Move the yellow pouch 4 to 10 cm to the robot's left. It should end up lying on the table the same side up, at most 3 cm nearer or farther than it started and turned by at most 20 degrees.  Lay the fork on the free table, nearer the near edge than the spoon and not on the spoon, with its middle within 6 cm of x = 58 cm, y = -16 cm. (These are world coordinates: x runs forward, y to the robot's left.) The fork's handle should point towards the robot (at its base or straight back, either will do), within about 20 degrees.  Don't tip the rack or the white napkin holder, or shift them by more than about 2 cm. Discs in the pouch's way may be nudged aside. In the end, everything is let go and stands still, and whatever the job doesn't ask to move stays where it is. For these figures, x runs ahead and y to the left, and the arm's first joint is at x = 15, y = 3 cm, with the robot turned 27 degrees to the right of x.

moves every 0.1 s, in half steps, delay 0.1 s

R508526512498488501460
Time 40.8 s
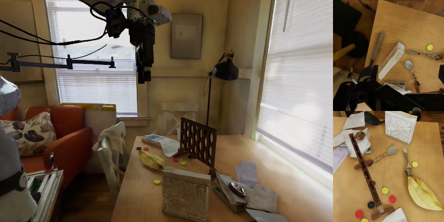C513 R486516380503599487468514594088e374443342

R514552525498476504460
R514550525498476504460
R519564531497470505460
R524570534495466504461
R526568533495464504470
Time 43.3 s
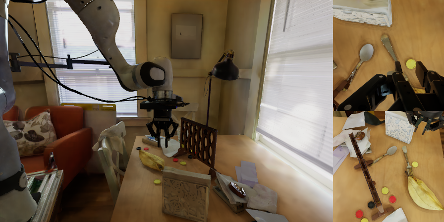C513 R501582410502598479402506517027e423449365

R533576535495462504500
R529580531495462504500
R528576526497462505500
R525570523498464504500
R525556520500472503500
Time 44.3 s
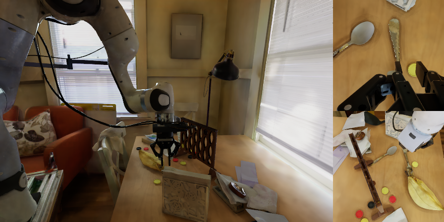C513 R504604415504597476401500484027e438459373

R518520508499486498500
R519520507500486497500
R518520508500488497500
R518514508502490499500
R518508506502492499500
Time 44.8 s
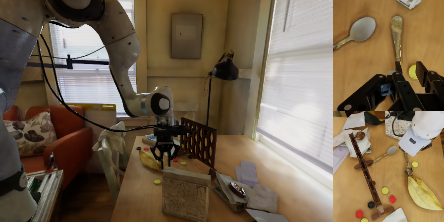C513 R504609415505597476402499478027e440461374

R519504507500494497500
R520500504
R520500504
R520500504
R517500504
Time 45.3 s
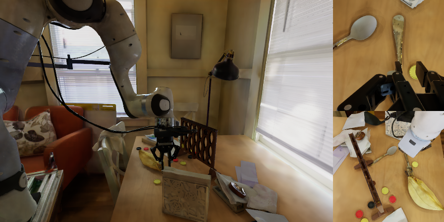C513 R505609415505597476403500477027e440462374

R510502502
R504502502
hold
hold
hold
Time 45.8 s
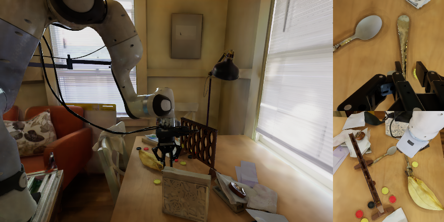C513 R506609416506597476403500476027e441463375

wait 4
R500526500
R498554501
R498582504
R498600504
R500596506
R502584506
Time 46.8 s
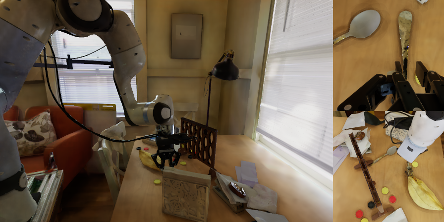C513 R506619415506597477404500473027e445467377

R502556506
R501532504502506499500
R501514504500506497500
R503502503500506497500
R503500503500506497500
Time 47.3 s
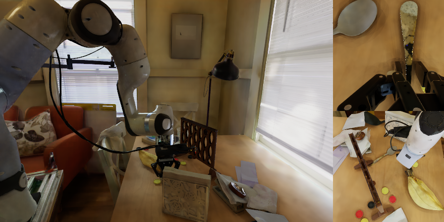C513 R505628415506597477404499473027e449474380

R500500503
R498500501499506498473
R498500501499506498473
R498500501499504498476
R498500501500502500485
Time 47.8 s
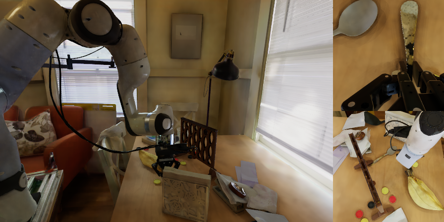C513 R506628416506597477403500475012e449474380

R497500500500502500492
R499500498500502500492
R499500498500500500492
hold
hold
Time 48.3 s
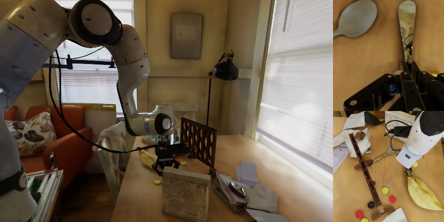C513 R506628416506597477403500476009e449473380

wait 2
R497482500
R497464500
R497438500
R497412500
R495420494
R488438489
R481462484500500506492
R479480484501500507492
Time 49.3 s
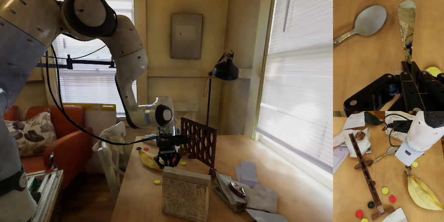C513 R508619418509597476403503476009e446469379

R478486487501500507492
R480486489501500507492
R485484492501500507492
R490484495
R496488498
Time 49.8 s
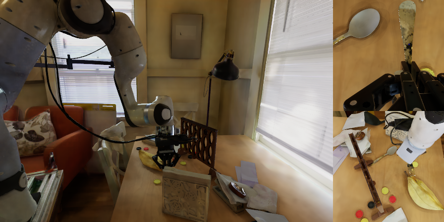C513 R506618416506597476403500476009e445468377

R499496498
hold
R500504500
R501504502
R503504503
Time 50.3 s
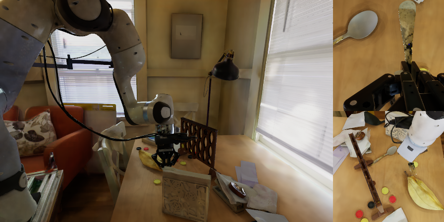C513 R505617415505597476403499476009e444466376

R503504503
R503504503
R503504503
R503504503
R503504503
R503504503
R503504503
R503504503
R503504503
R503504503
R503502503
R504502502
R504502502
R503500503
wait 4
R481498508499514496492
R460498518498528491492
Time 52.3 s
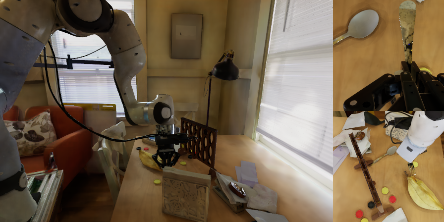C513 R505617416505597477403500476009e444467377

R449498515497540490492
R443498504495546488492
R451496486492550488492
R462492474491554489492
R470488465489556491492
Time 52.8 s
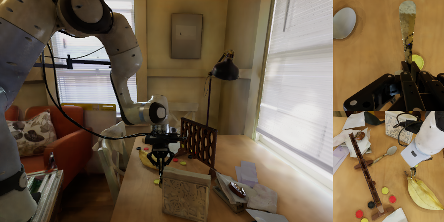C513 R498619420504596474400505503009e442467380

R473486463489556491492
R476486460489556491492
R476488457489556491492
R476488457489556491492
R475488456489556491492
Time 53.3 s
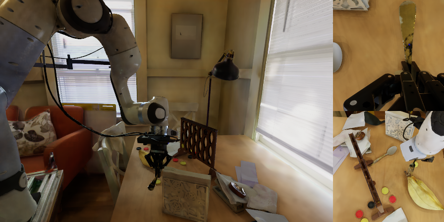C513 R495619415498595469407510536009e441467382

R474488454489556491492
R474490454489558491492
R472488453489558491492
R472488455488556492492
R472490455489556494492
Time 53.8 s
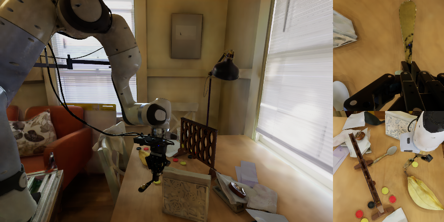C513 R493620410491594467423515562009e441467382

R475490458489556494492
R483504462491544492492
R491514468492530494492
R492518475493518495492
R493524482495510497492
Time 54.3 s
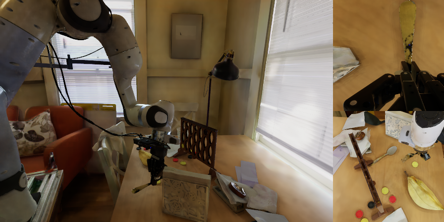C513 R491621405485593467442519579009e441467382

R495524488497506497492
R499524493497506497492
R503524495499504496492
R505522496499504496492
R507518496499504496492
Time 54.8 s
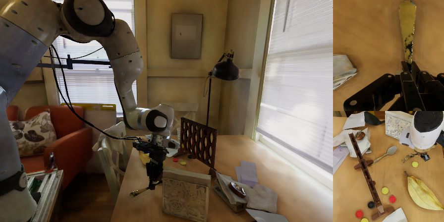C513 R489625403484592466444520580009e443469383

R503514495499504496492
R502512493499504496492
R503508495499504496492
R503506495498504494492
R505504496498504494492
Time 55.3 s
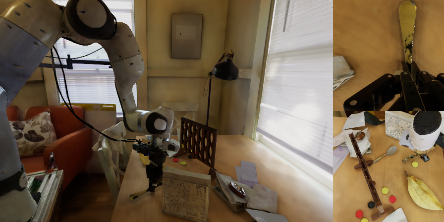C513 R489627403483592466444520580009e444471384

R505502496499504493492
R505502496500502494520
R506502495499502496520
R502502493499502496519
R500500494497502497510
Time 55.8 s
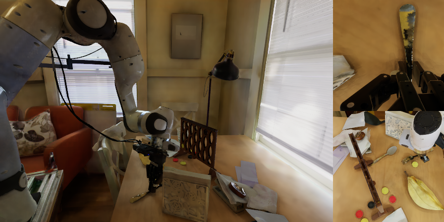C513 R490627403484593466445521581022e444471384

R496502498
R494502500
R495502497
R495502497
R495502497
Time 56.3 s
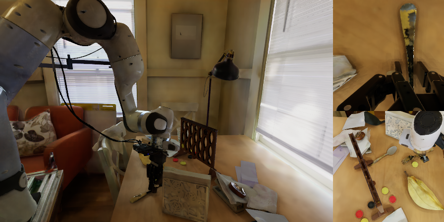C513 R490627403485593465446522581028e443470385

R495502497
R495502497
R495502497
R495502497
R495502497
R495502497
R495502497
R495502497
R495502497
R495502497
R495502497
R494476500
R494452500
R492434512505482503540
R490420522510466505540
R485412529511452506540
R484412530511446509540
R482420531511442509539
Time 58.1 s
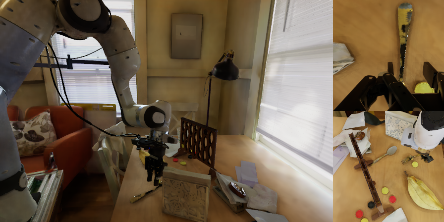C513 R490620408489594468436518574053e440466383

R482428531511440509531
R482440534511440509522
R484448537511440509514
R487460543512440508505
R491468548513440510500
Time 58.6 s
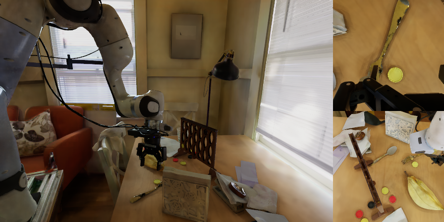C513 R486612418495596472414510550088e434461380

R491474550515440508500
R492478552515440508500
R494478555514440507500
R494478555514440507500
R497480558514440507500
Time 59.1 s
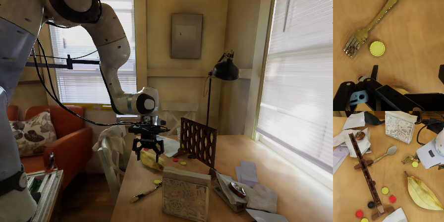C513 R482610430498598479402502518088e433460380

R498480559514440507500
R501482562514440507500
R504484566514440507500
R506488569514440507500
R507490570514440507500
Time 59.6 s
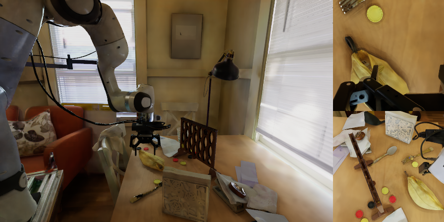C513 R478608441500599487401498484088e433460380

R507494573515440505500
R507494573516438507500
R507496573516438507500
R507494573514440507500
R513494555511456504500
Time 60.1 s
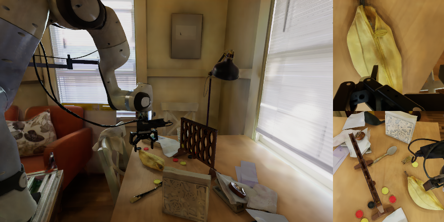C513 R475608454499600496413497451088e436462381

R513494552511460504500
R513494549510460505500
R514494546510462505500
R516494537508470503500
R516492531507474502500
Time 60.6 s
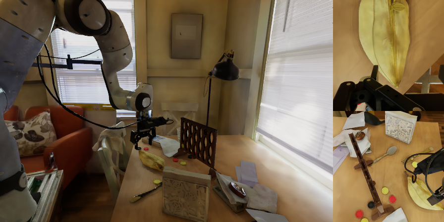C513 R473608462496600501426497433088e439465382

R516492528507476502500
R516490528507476502500
R516490528507476502500
R518490527504476502500
R517490525504478502500
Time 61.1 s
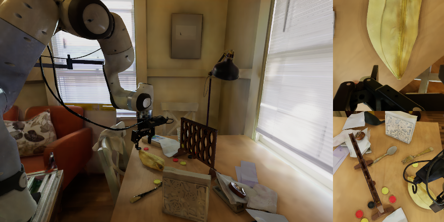C513 R472608466494600503434499425088e441467382

R517492523504480502500
R517492514503484500500
R519490507501488502500
R520490504501490502500
R520488504500492500500
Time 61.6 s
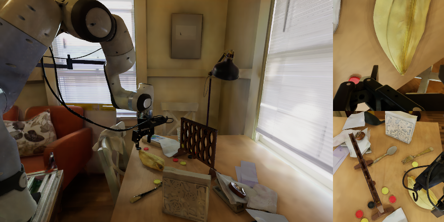C513 R472608469494600505439500421088e442468383

R520488504500492500500
R515490503
R510494499
R504498499
hold
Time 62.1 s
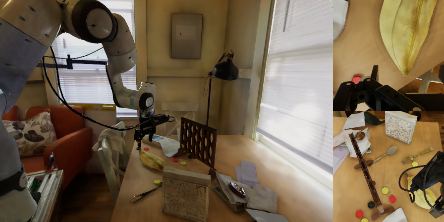C513 R474607470494600505442500419088e443468381

hold
hold
hold
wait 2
R500528503
R502558506500498500500
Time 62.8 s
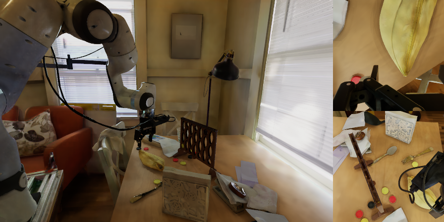C513 R474607470493600505442500418088e444469382

R504558507
R506572510
R507574515
R506572516
R506560516505504496500
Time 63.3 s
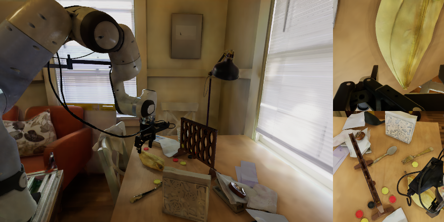C513 R474619468491600503444497417088e448475384

R505550515505504496500
R505540515505504496500
R506534513503506495500
R506530513503506495500
R505522512503506495500
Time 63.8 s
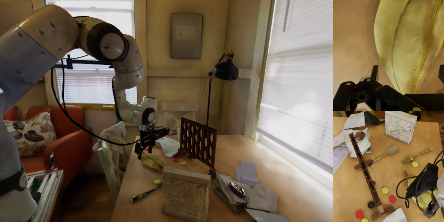C513 R474626469491600503445497417088e450481387

R503520510503506495500
R504520507503506495500
R504518507503506495500
R501514504503506495500
R500510503503504495500
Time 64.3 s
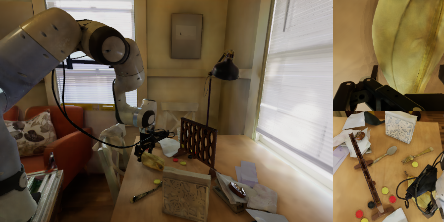C513 R473629468491600503444497417088e451482388

R501508504503504495500
R501504504505506496500
R501504504505506496500
R501504504505506496500
R501504504505506496500
R501504504505506496500
R498502501502504496460
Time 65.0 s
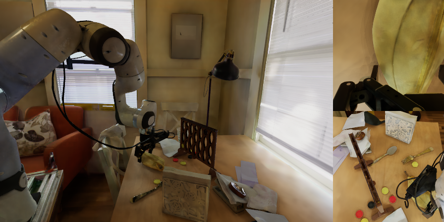C513 R474630469491600504444499417088e451483388

R496502498500502497460
R496498498499500498460
R499496498499500498460
R500496497500500500460
R500496497500500500460
